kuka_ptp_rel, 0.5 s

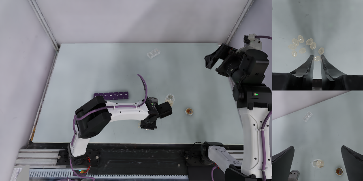R joints -3 57 78 -40 -6 21, 303 -293 382, 95 5 -32, -8 -92 -37, 85. L joints -67 115 78 -48 -16 -60, 159 -28 20, 29 2 -96, -10 -99 -5, 12. Camera -177 14 963, 51 2 -86, 1 -100 -1

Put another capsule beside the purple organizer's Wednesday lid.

L: PTP_REL {A1 14.85, A2 -10.05, A3 -11.01, A4 4.08, A5 2.08, A6 13.08}
L: GRIP(0.0)
